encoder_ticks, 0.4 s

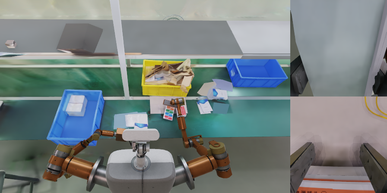R joints 153 -89 -82 -77 -9 90 25, 622 -297 30, 43 -13 -89, -29 -96 0, 43. L joints 56 78 -56 -118 -73 46 -44, 246 32 206, -8 -99 -15, 0 -15 99, 40. Camera -162 -3 1380, 55 -3 -84, -2 -100 2
3784,1037,1115,1174,1942,3077,2332,43,2684,2936,1416,708,1220,2574,1543,40

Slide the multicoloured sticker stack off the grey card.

3755,1012,1115,1095,1958,3188,2310,42,2624,2797,1259,722,1009,2709,1579,0
